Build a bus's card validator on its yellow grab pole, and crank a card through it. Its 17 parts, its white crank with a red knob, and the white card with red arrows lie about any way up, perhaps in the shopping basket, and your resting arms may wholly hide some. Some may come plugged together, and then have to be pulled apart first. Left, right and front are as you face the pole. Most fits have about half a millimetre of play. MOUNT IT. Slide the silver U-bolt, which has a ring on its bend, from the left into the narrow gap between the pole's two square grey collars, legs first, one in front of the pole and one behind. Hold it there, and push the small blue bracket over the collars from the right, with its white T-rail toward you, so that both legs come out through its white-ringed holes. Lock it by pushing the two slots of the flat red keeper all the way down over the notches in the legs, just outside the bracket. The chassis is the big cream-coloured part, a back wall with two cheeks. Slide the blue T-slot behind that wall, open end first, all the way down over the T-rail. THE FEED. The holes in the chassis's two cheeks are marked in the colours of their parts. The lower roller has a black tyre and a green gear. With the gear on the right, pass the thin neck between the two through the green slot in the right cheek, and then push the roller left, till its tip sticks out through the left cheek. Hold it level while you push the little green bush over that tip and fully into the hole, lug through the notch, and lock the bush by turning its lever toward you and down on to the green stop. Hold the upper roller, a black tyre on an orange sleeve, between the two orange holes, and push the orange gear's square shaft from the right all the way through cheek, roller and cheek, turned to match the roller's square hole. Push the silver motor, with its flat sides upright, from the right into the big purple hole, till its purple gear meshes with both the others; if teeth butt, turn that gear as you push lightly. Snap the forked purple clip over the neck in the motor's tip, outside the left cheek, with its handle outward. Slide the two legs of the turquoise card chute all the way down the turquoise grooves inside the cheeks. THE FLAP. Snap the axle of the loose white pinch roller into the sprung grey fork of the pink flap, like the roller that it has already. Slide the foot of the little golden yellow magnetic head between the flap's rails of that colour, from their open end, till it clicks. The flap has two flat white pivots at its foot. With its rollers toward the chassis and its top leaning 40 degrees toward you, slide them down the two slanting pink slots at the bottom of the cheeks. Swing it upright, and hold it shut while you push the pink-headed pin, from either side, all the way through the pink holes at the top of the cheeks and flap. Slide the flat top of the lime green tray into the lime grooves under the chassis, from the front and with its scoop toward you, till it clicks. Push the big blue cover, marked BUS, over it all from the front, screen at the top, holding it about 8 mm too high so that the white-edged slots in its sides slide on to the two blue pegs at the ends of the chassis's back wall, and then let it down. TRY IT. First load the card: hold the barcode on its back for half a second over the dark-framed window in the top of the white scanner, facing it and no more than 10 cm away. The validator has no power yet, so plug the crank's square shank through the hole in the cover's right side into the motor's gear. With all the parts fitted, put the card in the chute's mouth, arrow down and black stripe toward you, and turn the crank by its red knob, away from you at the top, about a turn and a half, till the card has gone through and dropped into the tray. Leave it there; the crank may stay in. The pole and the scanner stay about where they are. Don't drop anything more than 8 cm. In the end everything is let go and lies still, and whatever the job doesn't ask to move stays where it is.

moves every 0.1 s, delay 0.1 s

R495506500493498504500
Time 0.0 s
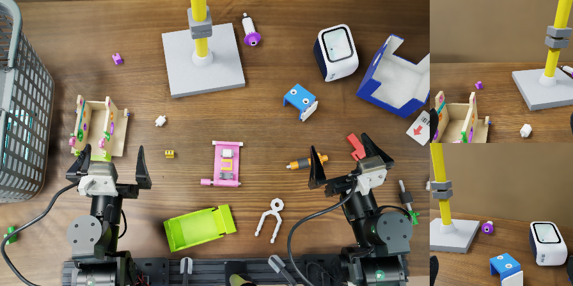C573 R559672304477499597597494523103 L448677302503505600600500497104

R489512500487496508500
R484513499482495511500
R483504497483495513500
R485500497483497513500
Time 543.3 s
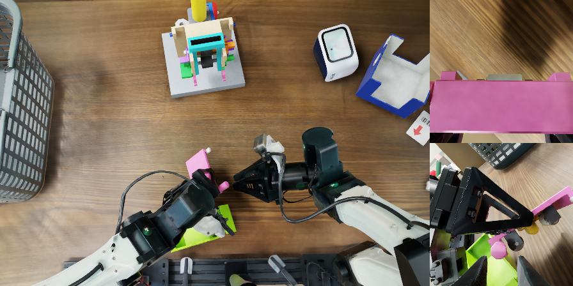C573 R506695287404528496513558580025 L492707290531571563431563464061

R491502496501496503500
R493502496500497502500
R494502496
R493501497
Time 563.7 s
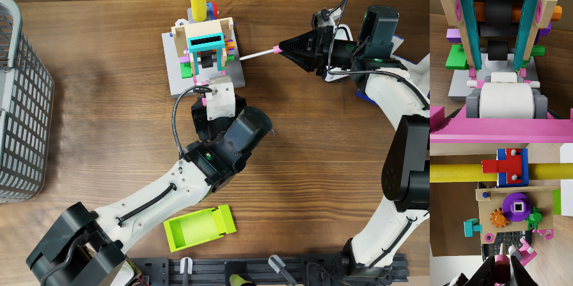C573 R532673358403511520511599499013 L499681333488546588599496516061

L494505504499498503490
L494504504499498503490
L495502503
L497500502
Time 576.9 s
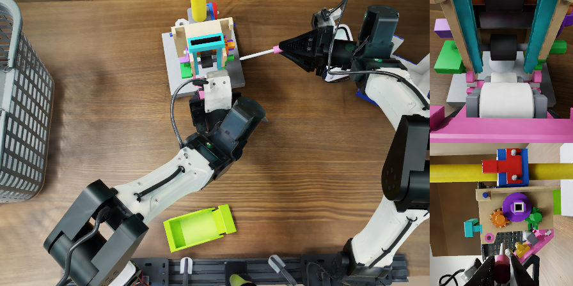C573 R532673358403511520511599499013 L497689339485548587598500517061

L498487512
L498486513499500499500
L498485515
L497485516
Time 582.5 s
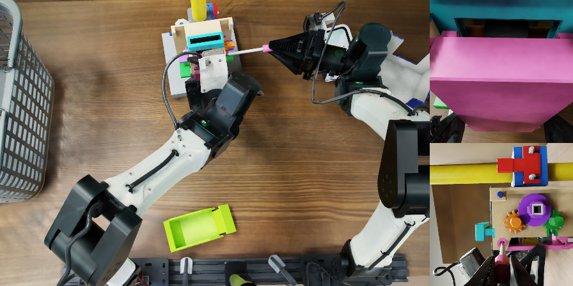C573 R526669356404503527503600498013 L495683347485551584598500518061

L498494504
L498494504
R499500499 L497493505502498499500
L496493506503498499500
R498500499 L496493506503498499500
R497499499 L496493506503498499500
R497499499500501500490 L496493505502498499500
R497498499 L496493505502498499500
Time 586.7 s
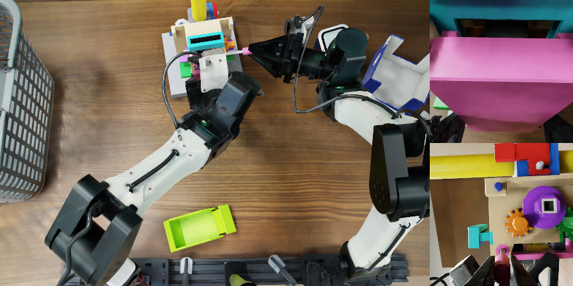C573 R515669354404503528502600497013 L495683347485551585598500518061

R489500498 L496493505502498499500
R489500498 L496493505502498499500
R487501498 L496493505503498499500
R485500497 L496493505503498499500
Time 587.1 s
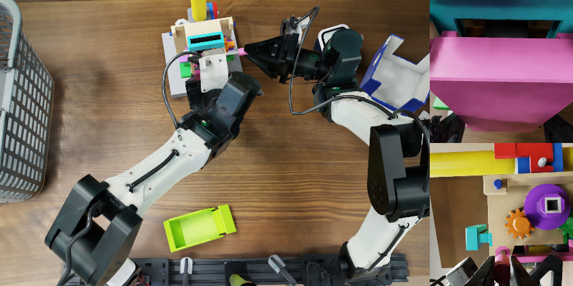C573 R513669354404503528502600497013 L495683347485551585598500518061

R483501497 L496493505502498499500
R483501497 L496493505502498499500
R483500497 L496493506503498499500
R484500497 L496493505503498499500
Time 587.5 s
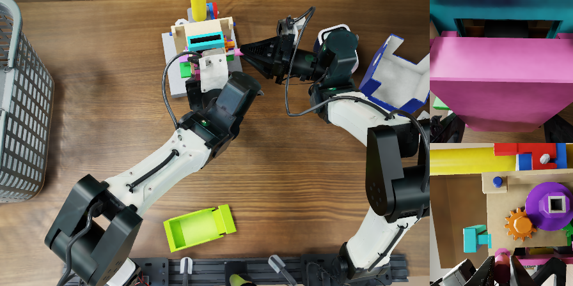C573 R510669354404503528502600497013 L495683347485551585598500518061

R485501497 L496493505502498499500
R486500497 L496493505502498499500
R486501497 L496493505503498499500
R487500498 L496493505503498499500
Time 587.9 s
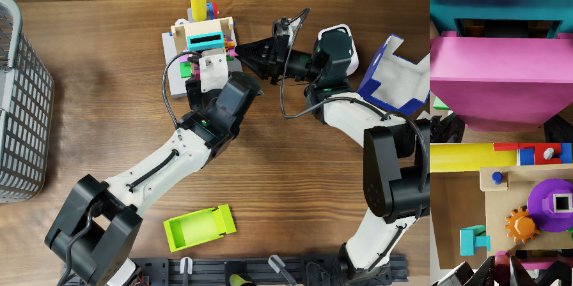C573 R508669353404503528502600497013 L495683347485551585598500518061

R487500498 L496493505502498499500
R489500498 L496493505502498499500
R490500498 L496493506503498499500
R490500498 L496493505503498499500
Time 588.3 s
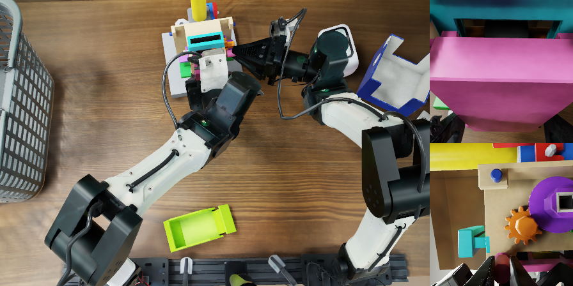C573 R507669353404503528502600497013 L495683347485551585598500518061

R491500498 L496493505502498499500
R491500498 L496493505502498499500
R491500498 L496493505503498499500
R491500498 L496493505503498499500
R491500498 L496493505502498499500
R494500499 L496493505502498499500
R494500499 L497493505503498499500
R494500499 L497493505503498499500
R494500499 L496493505502498499500
R494500499 L496493505502498499500
R494500499 L496493505503498499500
R494500499 L497493506503498499500
R494500499 L496493505502498499500
R494500499 L496493505502498499500
R494500499 L496493505503498499500
R498500499 L500496502501499499514
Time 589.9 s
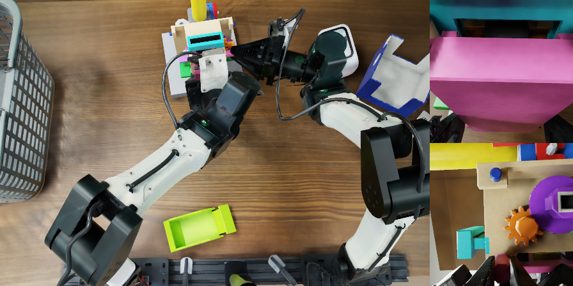C573 R506669353404503528502600497013 L495683347485551585598500518061

R501499500 L502500499500501500511
R502500500500500500514 L506506494497503501505
R501500500500500500510 L510512490496505501500
R501500500500500500507 L510512491496505501500
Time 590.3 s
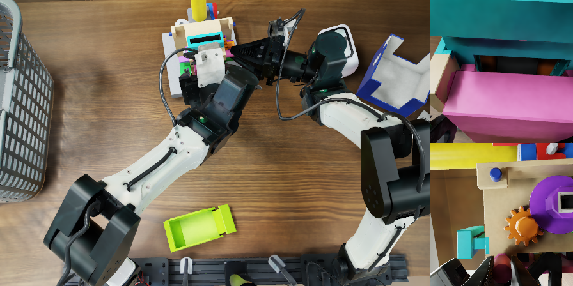C573 R505669352404503527502600497023 L493680349482548586598499522073

R506500503 L510512491496505501500
R510500505 L510512491496505500500
R510500505 L510512491496505500500
R510500505 L509512491496505500500
R514500502 L510508485496504500500
R518500500 L509505480496504500500
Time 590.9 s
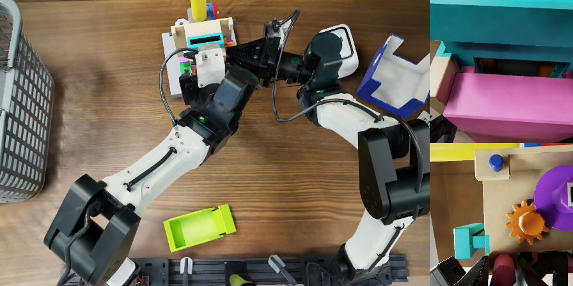C573 R505669352404503527502600497022 L493680349482548586598499521073

R520501497 L508502478496503500500
R517500495 L507498478497503499500
R514499494 L506496480498503498500
R512499494 L506497482498503498500
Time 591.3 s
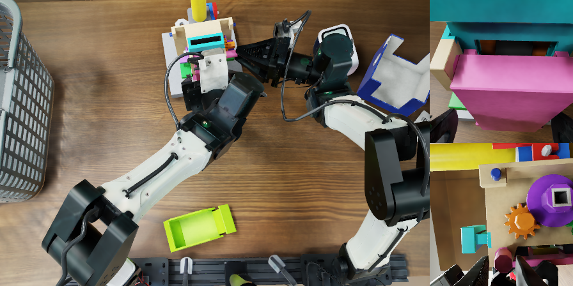C573 R510669352404503529502600497022 L494679345481549585598501521073

R511499494 L506499483498503498500
R510500494 L506501484498503499500
R510500494 L507501483497504499500
R510500495 L507502484497504499500
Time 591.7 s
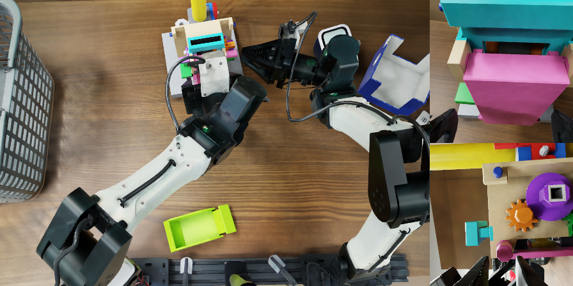C573 R512669351404503529502600497022 L495677342480548585598501522073

R507500496 L506503487497504498500
R505500497 L506505489497504498500
R504500496 L505507490497504499500
R504500497 L505507490496504499500
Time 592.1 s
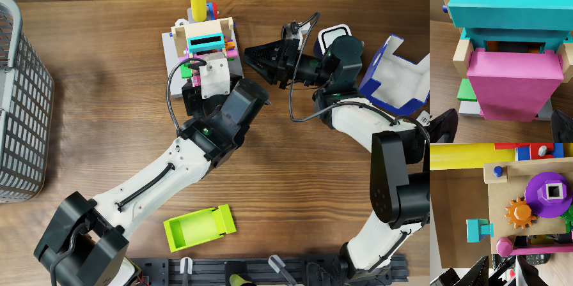C573 R513669351404503529502600497022 L495676341480548586598501522073

R504500497 L506506490496504499500
R504500497 L506504493497504498500
R503500498 L506503496498503497500
R501500499 L504504497498502498500
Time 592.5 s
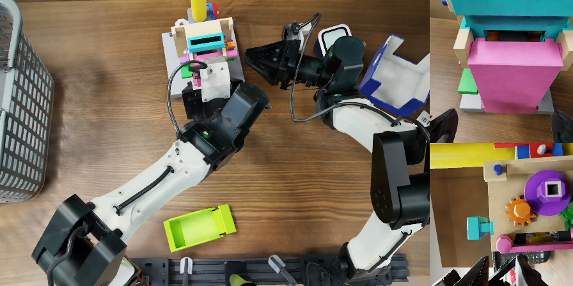C573 R514669350404503528502600497022 L495677339482550585598501520073

L503503498
L502502499
hold
hold
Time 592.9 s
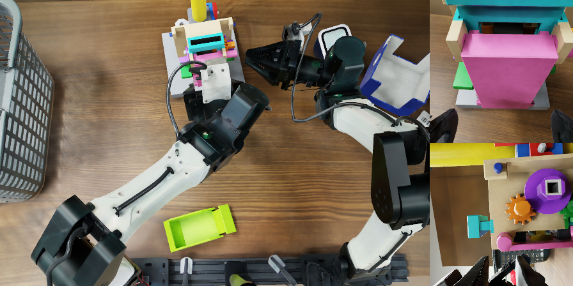C573 R514669350404503528502600497022 L496678339484551584598499519073

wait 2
R513501508501506497500 L500497486497505503500
R526502516503511496500 L500495472494510505500
R534502526506517493500 L499495465492515506500
R534503533507521491500 L497497466491518507500
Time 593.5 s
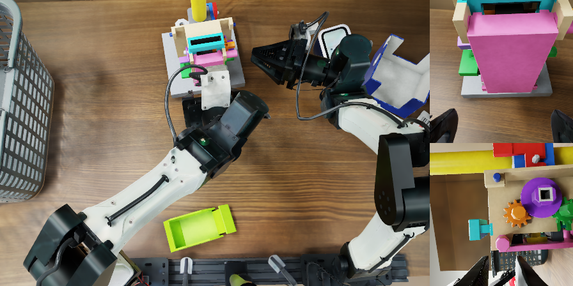C573 R521670353406505535505600497022 L496677331488556582599504512073

R531505535507522488500 L496505467489520509517
R531503538509523486500 L496510467488522511517
R533499539511523484506 L497513467488523510508
R535496540512523483506 L496513467488524509500
